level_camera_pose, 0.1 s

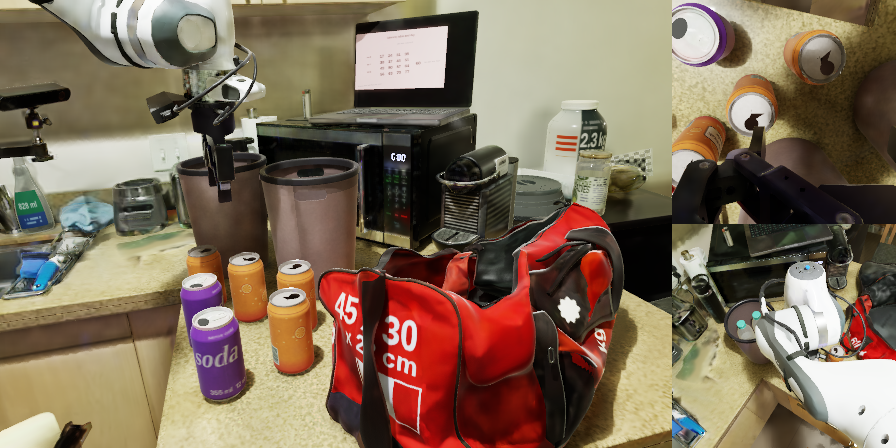R -222 208 779, -8 99 7, -41 -9 91, 88. Camera 438, -2 33 94, 100 5 0
R445552445492599507459491591088

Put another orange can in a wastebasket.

R437564445493600501455496589088
